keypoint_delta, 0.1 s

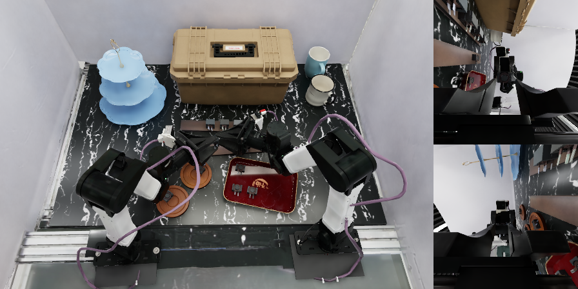R 15 815 486, -90 11 42, 6 99 -13, 31. L -16 810 461, 71 3 70, -6 -99 11, 48. Camera 946, 0 87 49, 100 0 0

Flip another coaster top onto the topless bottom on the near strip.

R500500500501511499499489502 L496501497501498500501507498
